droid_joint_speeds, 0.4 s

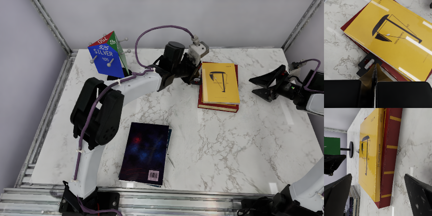R joints -21 120 61 24 -57 38, 463 -310 74, 71 64 -30, 4 -46 -89, 88. L joints -33 130 98 4 21 11, 492 -73 106, 49 -75 -45, -83 -56 2, 0. Camera -3 24 704, 48 7 -87, 5 -100 -5

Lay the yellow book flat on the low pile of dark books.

[0.02, 0.41, 0.28, 0.20, -0.22, 0.55, 0.00, 0.00, 0.13, -0.13, 0.21, -0.02, -0.02, 1.00]
